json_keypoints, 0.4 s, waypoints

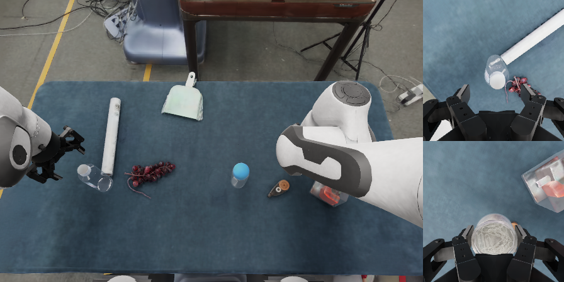R 407 -274 136, 1 0 -100, -90 -44 -1, 57. L 343 361 238, 1 0 -100, 84 -54 0, 74. Camera 123 -17 865, 41 1 -91, 1 -100 -1
{"right": {"points": [406.5, -274.2, 256.4, 441.9, -256.9, 136.6, 372.6, -291.3, 136.2]}, "left": {"points": [342.0, 360.5, 358.4, 382.1, 335.3, 238.6, 303.3, 385.7, 238.2]}}

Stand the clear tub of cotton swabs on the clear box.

{"right": {"points": [386.0, -307.9, 263.8, 401.8, -297.3, 143.8, 371.1, -319.1, 143.7]}, "left": {"points": [334.5, 373.7, 382.3, 377.9, 345.5, 261.9, 289.5, 402.2, 262.6]}}
